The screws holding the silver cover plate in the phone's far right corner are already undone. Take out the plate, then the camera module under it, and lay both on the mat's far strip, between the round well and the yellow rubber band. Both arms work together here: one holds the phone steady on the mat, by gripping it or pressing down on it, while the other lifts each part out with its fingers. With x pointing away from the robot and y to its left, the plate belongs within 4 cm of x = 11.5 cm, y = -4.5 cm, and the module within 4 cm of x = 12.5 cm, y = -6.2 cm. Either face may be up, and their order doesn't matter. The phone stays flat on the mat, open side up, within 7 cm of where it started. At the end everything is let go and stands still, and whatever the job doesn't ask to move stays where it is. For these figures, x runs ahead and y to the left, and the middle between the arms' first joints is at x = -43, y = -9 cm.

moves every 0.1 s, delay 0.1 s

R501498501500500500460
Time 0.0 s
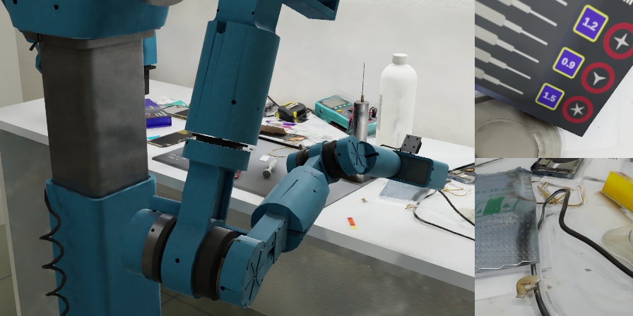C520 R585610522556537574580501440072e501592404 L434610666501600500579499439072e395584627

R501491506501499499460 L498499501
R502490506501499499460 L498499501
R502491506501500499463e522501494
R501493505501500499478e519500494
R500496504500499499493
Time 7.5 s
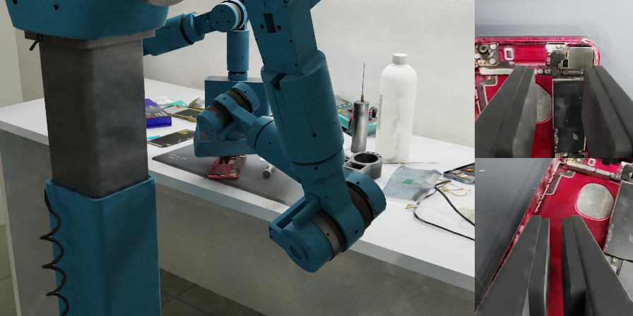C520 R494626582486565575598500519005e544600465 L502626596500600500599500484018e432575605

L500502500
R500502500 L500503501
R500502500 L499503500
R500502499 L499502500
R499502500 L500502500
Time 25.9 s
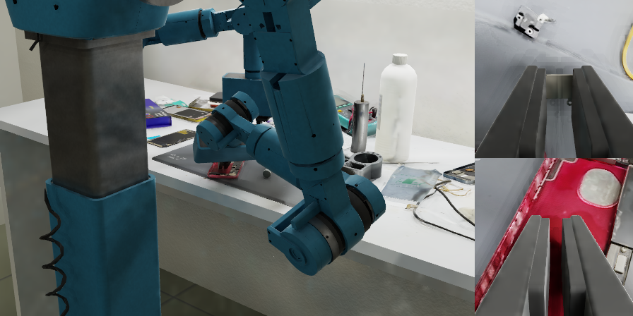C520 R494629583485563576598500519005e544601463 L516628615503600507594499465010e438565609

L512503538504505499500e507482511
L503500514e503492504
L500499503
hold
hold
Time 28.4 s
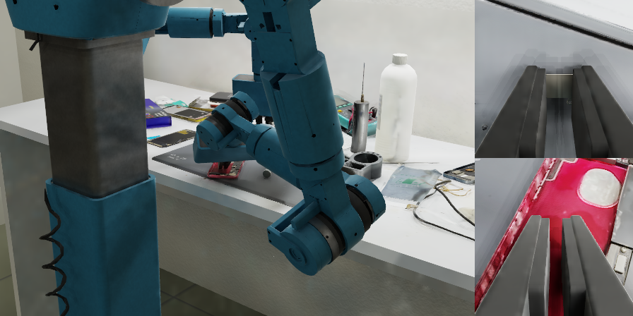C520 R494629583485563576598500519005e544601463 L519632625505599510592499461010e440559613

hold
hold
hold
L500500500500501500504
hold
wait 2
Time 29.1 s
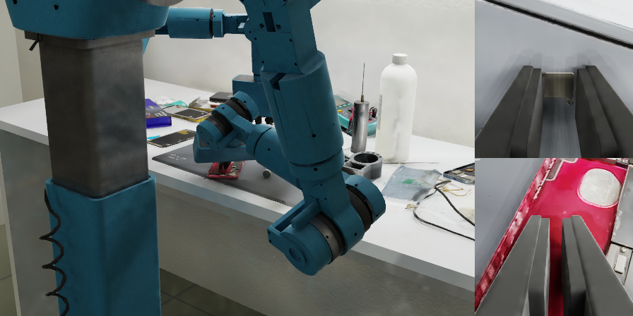C520 R494629583485563576598500519005e544601463 L519632625505599510592500460013e440559613

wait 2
L500496500
L500491500
L498479498
L496468496
L499480498
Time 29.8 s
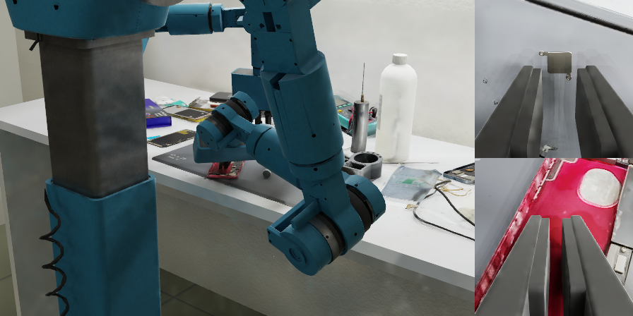C520 R494629583485563576598500519005e544601463 L517624624504599510591500460013e440559614

L501495500
hold
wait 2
L498502492498498500500e498504498
L493507473493494498500e491517495
L487512454488490497500e482531491
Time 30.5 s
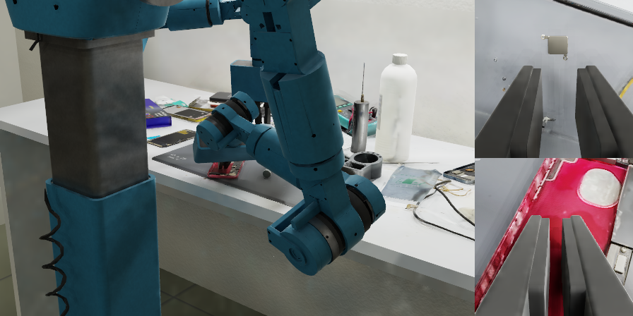C520 R494629583485563576598500519005e544601463 L517623619506600506593496464013e438562613

L480513445484487497500e477538486
L477509445483487497500e474539485
L478506453486489498500e475533485
L484503471491492499500e484521490
L494501489497497499500e493508496
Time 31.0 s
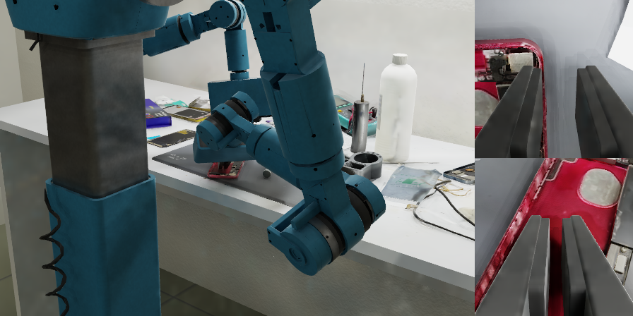C520 R494629583485563576598500519005e544601463 L507627594512598482598486487013e428577608

L498501498
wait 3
L500502501
L500502501
L500502500500501500500
L500502500e499495510
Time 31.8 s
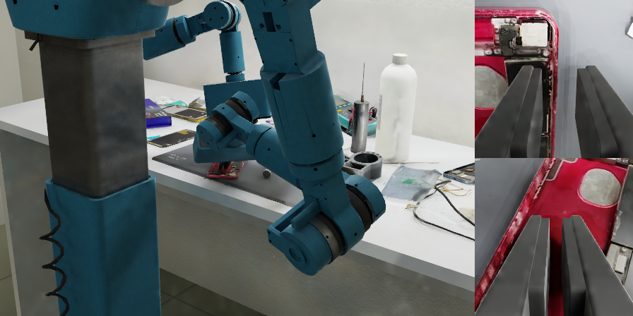C520 R494629583485563576598500519005e544601463 L506627593512598481598485488013e426578607

L500502501e499495512
L500502503
L500503501
L500502500
L500502500
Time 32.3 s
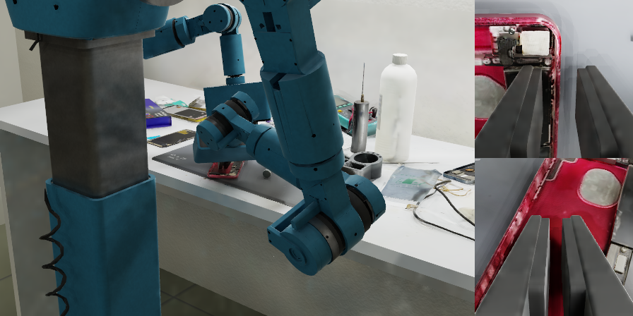C520 R494629583485563576598500519005e544601463 L506629594512597481598486488013e426578610

hold
L500501500
L500502500
hold
L499501500e499498505
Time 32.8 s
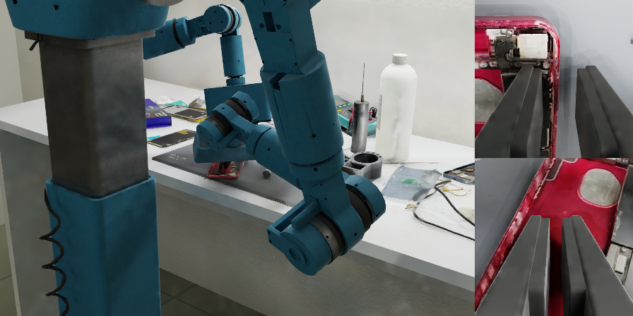C520 R494629583485563576598500519005e544601463 L506629594512597481598485488013e426578610

L499502500e499498506
L500500500
L500500500
hold
L500499500
L500498500
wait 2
L500500501
hold
L500500501
L500500502
L500500502
L500500502
L500500502
hold
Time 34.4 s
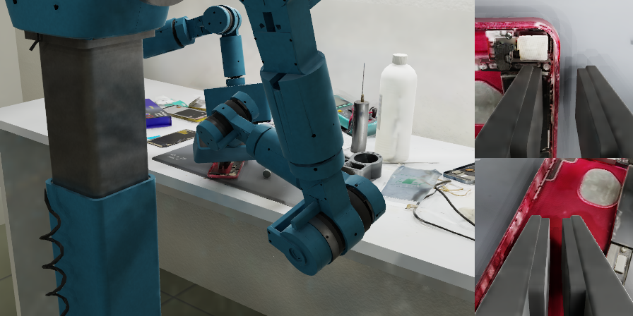C520 R494629583485563576598500519005e544601463 L506629594512597481598485487013e425577611

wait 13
L501500501
L501500502
L500500502
L501500502
L501500502
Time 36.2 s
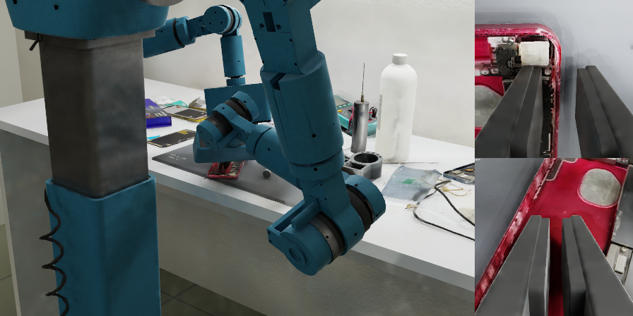C520 R494629583485563576598500519005e544601463 L506630594512597481598486487013e426577612

L500500502
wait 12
L500499500
L500499500
L500499501
L501498501
L501498501
L500498501
L500498501
L500498501
L500498500
L501498501
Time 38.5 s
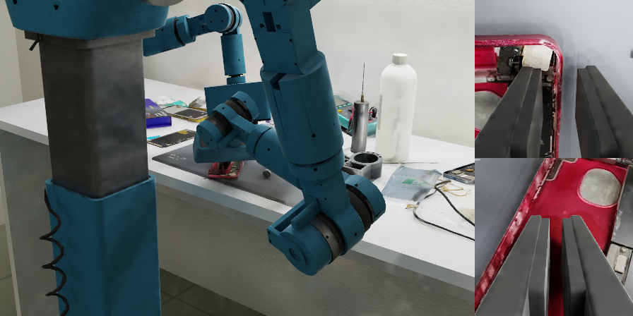C520 R494629583485563576598500519005e544601463 L506629596511598481598486487013e426576612

hold
L500498500
hold
L500499500
L500498500
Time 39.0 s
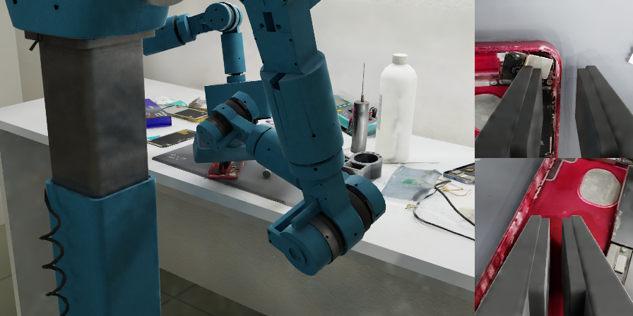C520 R494629583485563576598500519005e544601463 L506628596512598481598486487013e426576613

L500498500
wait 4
L501500499
L500500497
L500500497
L501500497
L501500497
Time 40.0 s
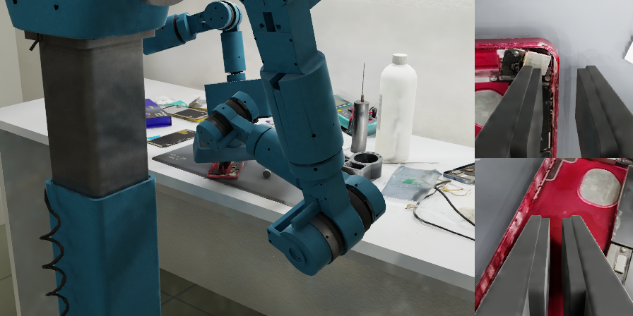C520 R494629583485563576598500519005e544601463 L507627596512598481598486487013e426576613

L500500498
L500500498
L501500497
L500501497
L500500497
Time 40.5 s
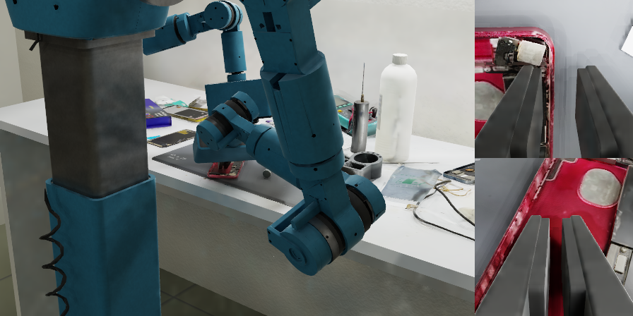C520 R494629583485563576598500519005e544601463 L507628595512598481598486487013e426576612

L500500498
L501500498
L501501497
L500500497
hold
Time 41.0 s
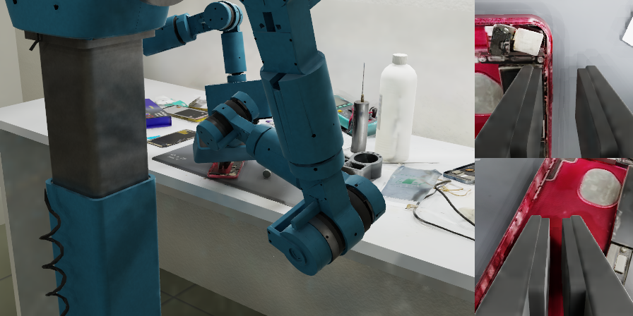C520 R494629583485563576598500519005e544601463 L507628594512598481598486487013e426576611

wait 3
L500501500
L500502500
L500502499
L500502499
L500503499
L500502499500501500500
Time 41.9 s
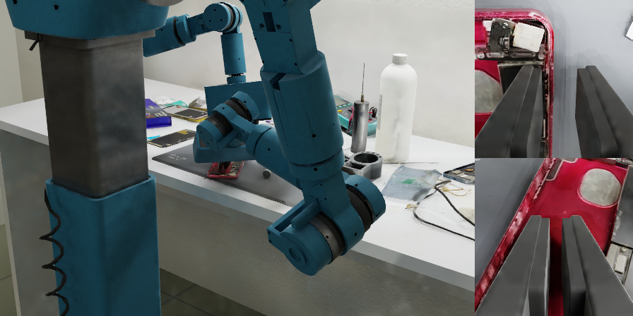C520 R494629583485563576598500519005e544601463 L507628593512598481598486487013e426577611

L499502499
L500502500
hold
L500501500
L500502500
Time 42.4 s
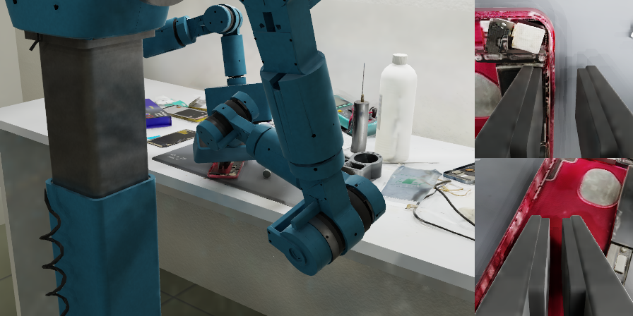C520 R494629583485563576598500519005e544601463 L507629593512598481598486487013e426577611

hold
L500502500
L500502500
L500502500
L500500500
L500500500
L500500500
L499499500
L499498501
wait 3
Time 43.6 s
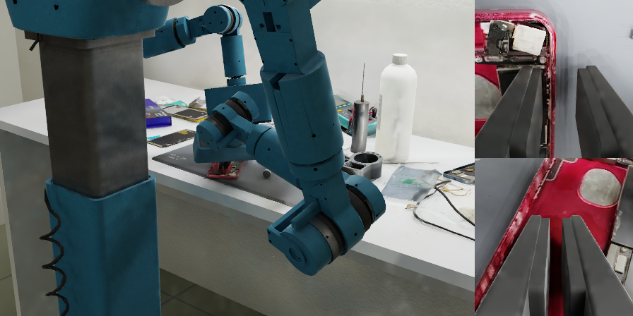C520 R494629583485563576598500519005e544601463 L507629593512598481598486487013e426577611

L500501500
L500502500
L500502501
L501502501
L501502501
L500501502
L500500503
L500500503
L500500502
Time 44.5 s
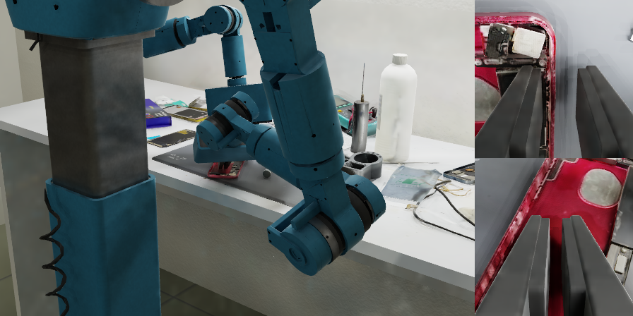C520 R494629583485563576598500519005e544601463 L507629593512597481598485486013e426577611

L500500502
L500500503
L500501502
L500501502
L500500503
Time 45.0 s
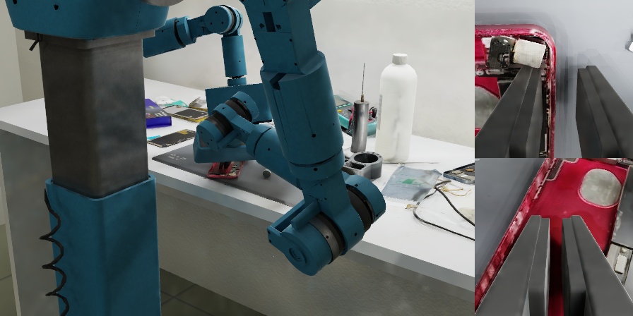C520 R494629583485563576598500519005e544601463 L507630594512597481598485486013e426576612

L500500502
hold
hold
hold
hold
L500500500
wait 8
L500499500
L500499501
L500499501
L500498501
hold
L501499500
L501498501
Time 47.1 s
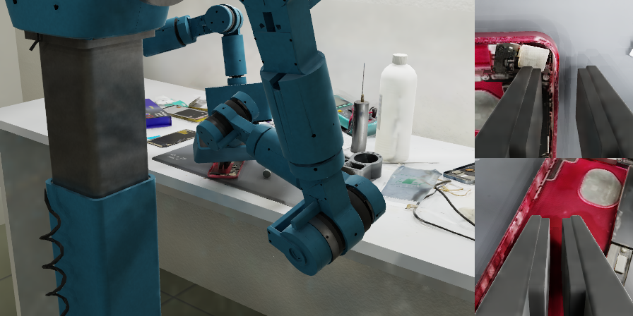C520 R494629583485563576598500519005e544601463 L507629595512598481598486487013e426576612

L500498501
hold
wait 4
L500500499500502500500
L499499499500505501500
L499499498500506501500
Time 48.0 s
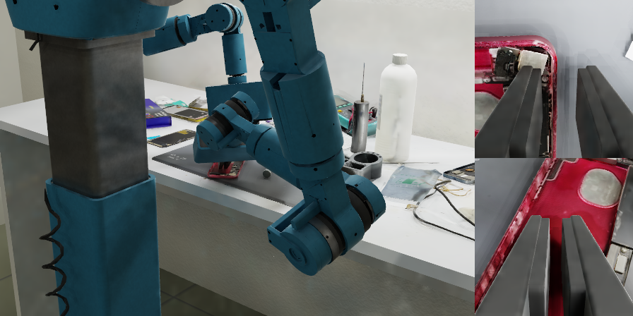C520 R494629583485563576598500519005e544601463 L507629596510598481598486484013e427575612

L499500498500506501500
L499500499500503501500
L499500499501502501500
L499500498500504501500
L499500497500505501500
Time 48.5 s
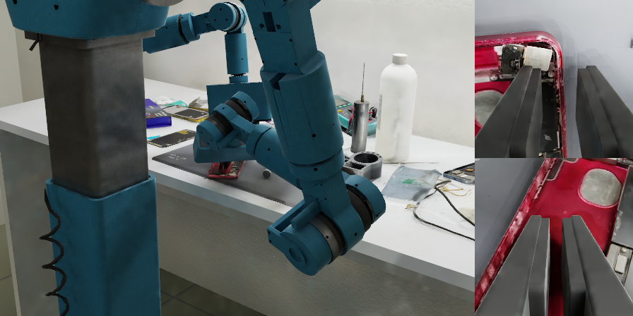C520 R494629583485563576598500519005e544601463 L506629595507598481596488477013e428574613

L499500498500504501500
L499500498500504501500
L499500498500504500500
L499500498500504500500
L498501498501505501500
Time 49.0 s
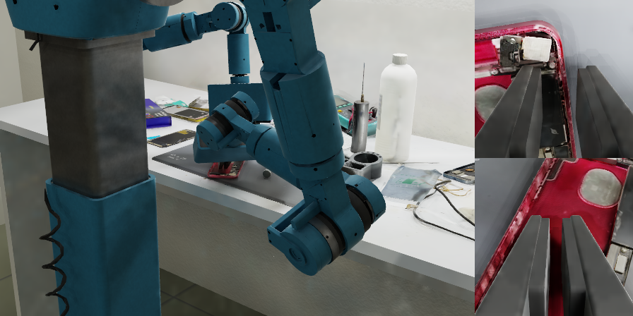C520 R494629583485563576598500519005e544601463 L505629594505598481594489469013e430572613

L499501498501505501500
L499501498500505501500
L499501499500503501500
L500501499
L500502499
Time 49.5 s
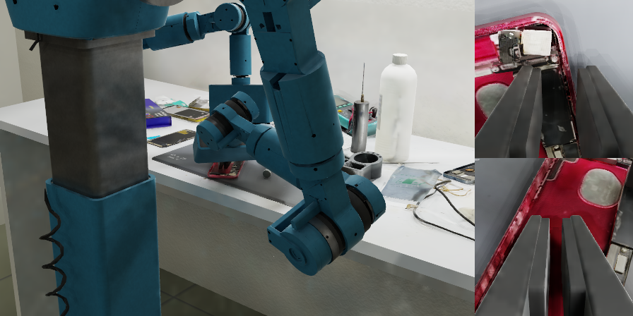C520 R494629583485563576598500519005e544601463 L505629593502598481593491464013e430571613

hold
L500502500
hold
L500501500e500503495
L500502500e500503495
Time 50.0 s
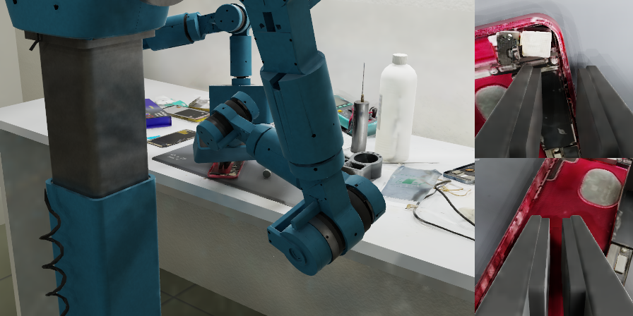C520 R494629583485563576598500519005e544601463 L505630593502598482593491464013e431571613

L500502498
L500500500
hold
L500500500
L500498499
L499498499
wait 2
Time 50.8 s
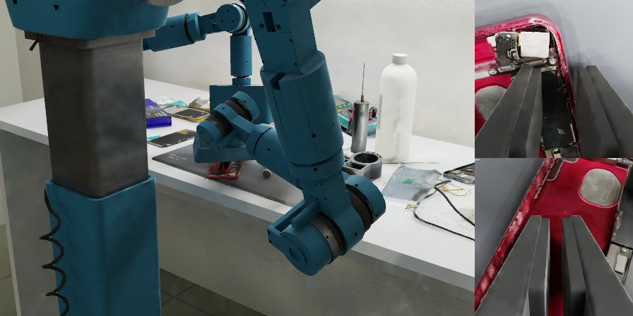C520 R494629583485563576598500519005e544601463 L505629593502598482593491464013e431572612

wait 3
L501501500
L502502501
L502502501
L502501501
L502500502
L501500502
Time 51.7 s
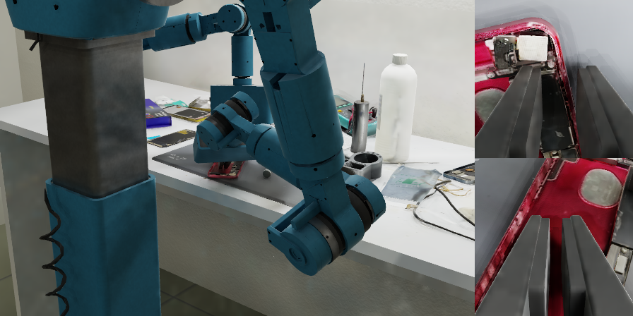C520 R494629583485563576598500519005e544601463 L506630593502598481593491463013e431571612

L501500502
L501500502
L501500502
hold
hold
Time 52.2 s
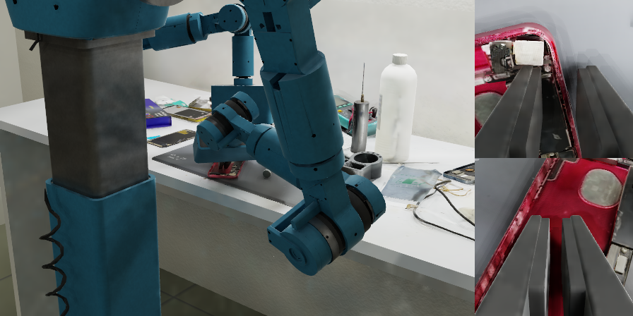C520 R494629583485563576598500519005e544601463 L506630594502598481593491463013e432571612

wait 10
L500500500
L501499501
L501499502
L501499501
hold
hold
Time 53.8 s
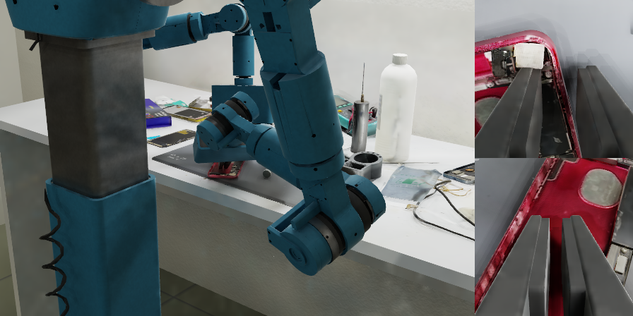C520 R494629583485563576598500519005e544601463 L506629594501598481593491463013e432570612

hold
hold
hold
hold
L500499500
hold
L500499500
L500498500
L501498500
L501498501
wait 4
L500499500
L500498500
L500498501
hold
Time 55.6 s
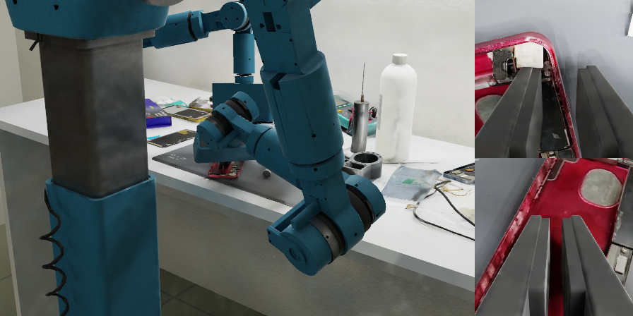C520 R494629583485563576598500519005e544601463 L507628595502598481593491463013e432570612

L500499501
L501498501
hold
hold
hold
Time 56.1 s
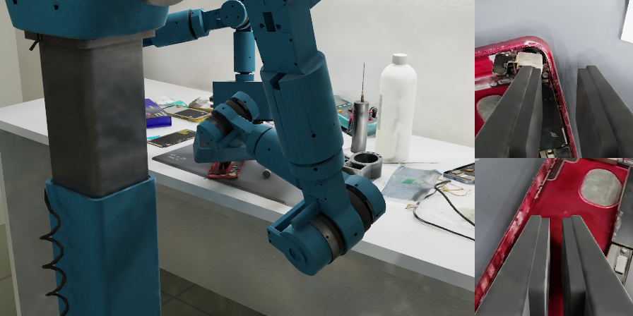C520 R494629583485563576598500519005e544601463 L507628595502598481593491464013e433569613

hold
L500498500
L500495500
L499497502502501500500
L499500503504503499500
L499500503504503499500
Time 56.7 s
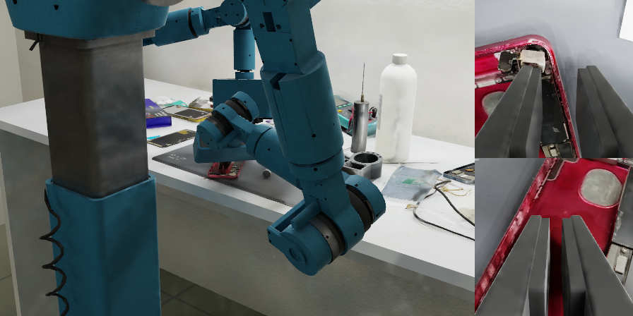C520 R494629583485563576598500519005e544601463 L507626596502599484592492462013e433569613

L499500503503502499500
L499500503503503499500
L499501503503503500500
L499501503
L499501502502501499500
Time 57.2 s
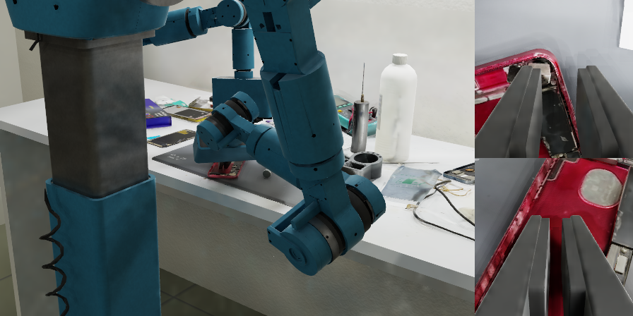C520 R494629583485563576598500519005e544601463 L507626597503599488590493457013e432569613

L499501502503502499500e499505494
L499501502503503500500e500505492
L499502500502502500500
L500502501503502499500
L500502502503502499500
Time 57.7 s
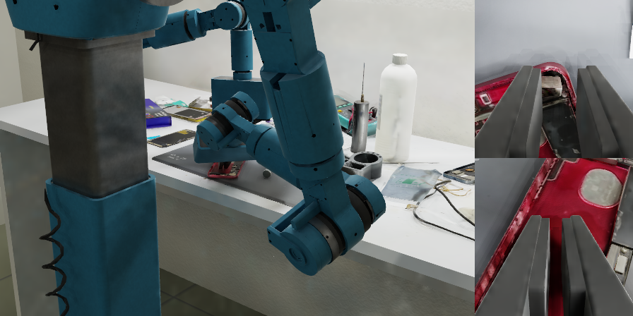C520 R494629583485563576598500519005e544601463 L506627599504600494588494453013e432571612

L499502502503502500500
L499501502503502500500
Le499506492
Le499506492
L500501498
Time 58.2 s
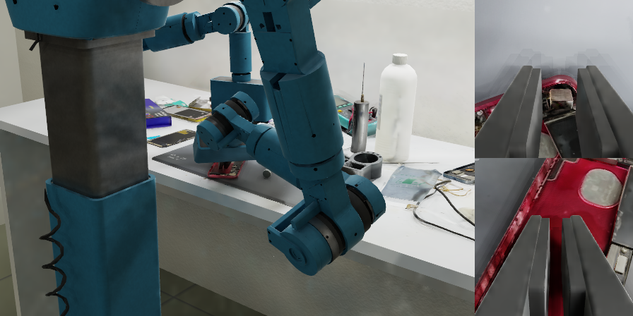C520 R494629583485563576598500519005e544601463 L506628600504600498587496451013e432572610

hold
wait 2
L500501499500501500507
L500502499500501500507
L499502499
hold
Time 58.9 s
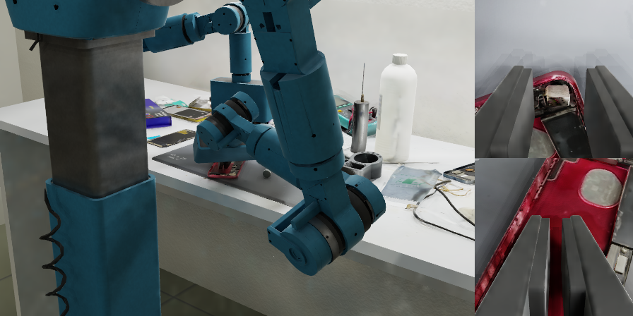C520 R494629583485563576598500519005e544601463 L506628599504600498587496450020e431573609

L500502500
L500503500e499504494
L500503500e499505493
L500502499
hold
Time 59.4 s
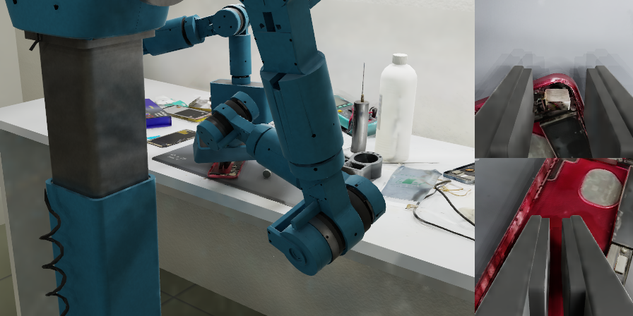C520 R494629583485563576598500519005e544601463 L506629599504600498586496450020e431574608

L500502500
L500503500
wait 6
L500501499
hold
hold
hold
hold
L500500500500500500487
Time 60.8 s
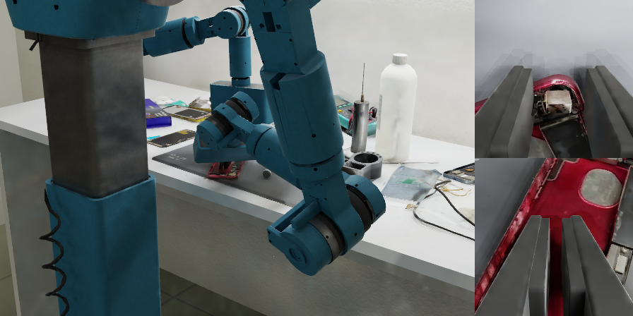C520 R494629583485563576598500519005e544601463 L506630599504600498586496450020e431574608

L500500500500500500487
L500500500500500500495
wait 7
L500499500
L500497500
L501492500
L500488500
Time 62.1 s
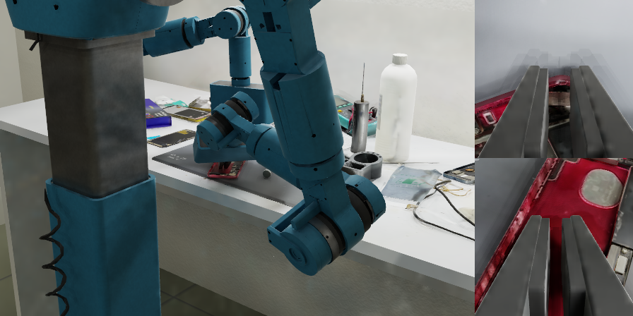C520 R494629583485563576598500519005e544601463 L505629599503600498586496450008e431574608

L500480500
L501472500
L502481500
L501496500
L500500500
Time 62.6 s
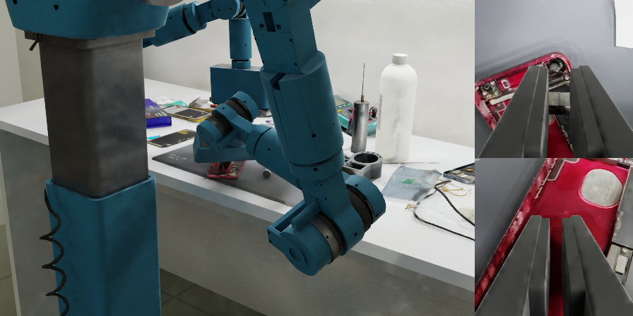C520 R494629583485563576598500519005e544601463 L506620599504600499586496449008e433571609

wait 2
R500499500 L503500504503500498500
R500496499 L506500507506500496500
R501495499 L507501509509500495500
R500493500 L508501511510500495500
R500493500 L508501510509501495500
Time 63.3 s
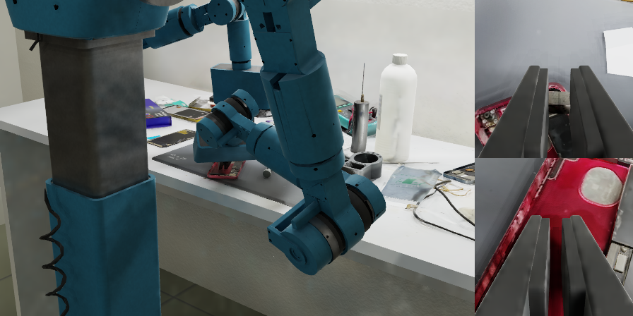C520 R494628582486565575598501518005e544601464 L509620603511599510586496449008e432573608

R501491499 L508501510509501495500
R503488498 L508501510510500495500e497509489
R504487498 L508501510510501495500e497511485
R506490495 L506502507507501497500
R508492493 L504502505505500498500
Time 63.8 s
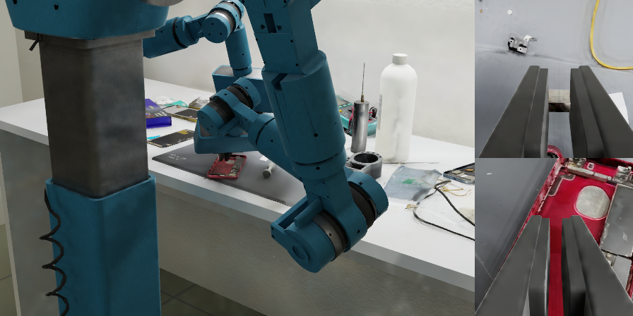C520 R495623580485565575598501519005e546600464 L513620608520594526585497448008e430576605

R509492492 L504501505505500497500
R508493492 L504501505504500497500e497510486
R509493492 L504501505504500498500e497511483
R509493492 L504502502504500498500
R509495491 L504502504505501497500
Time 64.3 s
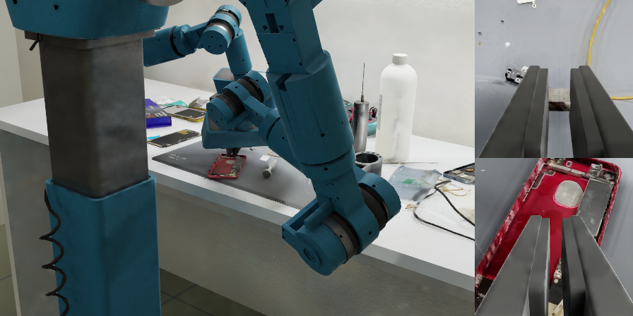C520 R500618575485565575598501519005e550599460 L516621612525590535585497447008e429580601

R510497491 L504502505505501498500
R510498491 L504502505505500498500e497509486
R510497490 L504502505505500497500e496511482
R510497490 L503503503504500498500
R510497491 L503502504504500498500
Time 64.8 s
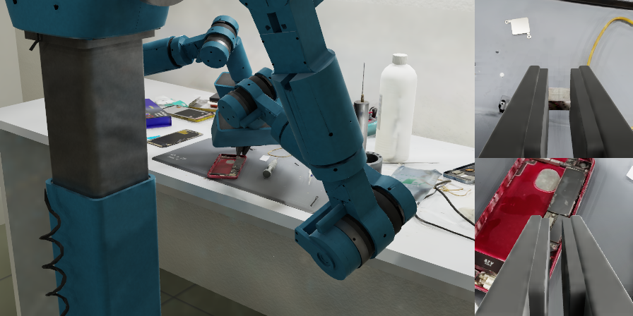C520 R505617571485564575598501519005e554598456 L518622614529586543585498447008e427583597

R507498495 L502501503e497506489
R506500495 L503502505504500498500e495508486
R507499493 L506504505506500496500
R508499493 L505505505507501497500
R507499494 L504504506507501497500
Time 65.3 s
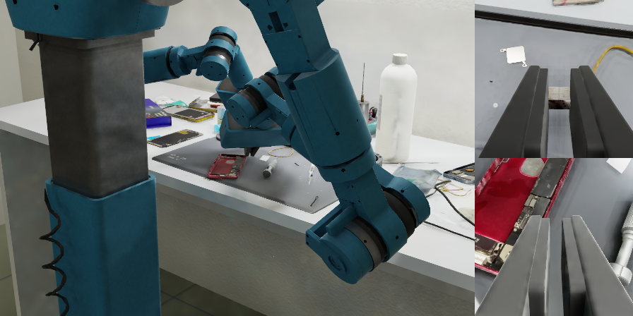C520 R509616567486565575598500519005e557597452 L521623617535578552584499446008e425586593

R504500496 L502503504504500498500e495508485
R502500498 L502504503503500498500e495509481
L503505502504500498500
L502505503505500498500
L502505503504500498500e494507489
